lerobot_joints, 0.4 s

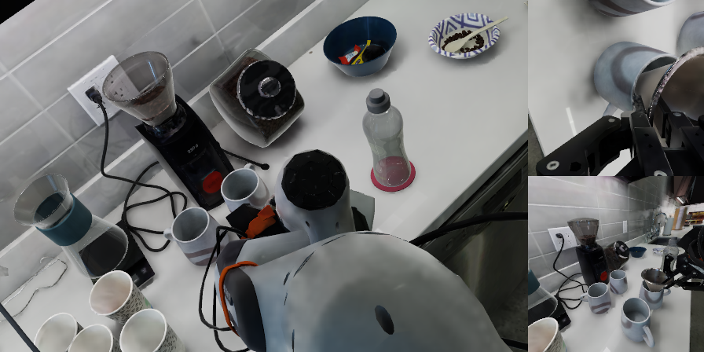R joints 38 -17 -5 -159 15 168 67, 406 270 127, 33 32 -89, 64 61 46, 14. Camera -1 -1 846, 54 39 -75, 23 -92 -31
{"j1.pos": 38.4, "j2.pos": -16.9, "j3.pos": -4.7, "j4.pos": -158.7, "j5.pos": 14.6, "j6.pos": 168.4, "j7.pos": 66.9, "grip.pos": 16}

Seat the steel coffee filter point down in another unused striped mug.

{"j1.pos": 44.3, "j2.pos": -11.7, "j3.pos": -9.5, "j4.pos": -158.8, "j5.pos": 20.4, "j6.pos": 174.7, "j7.pos": 61.3, "grip.pos": 0}
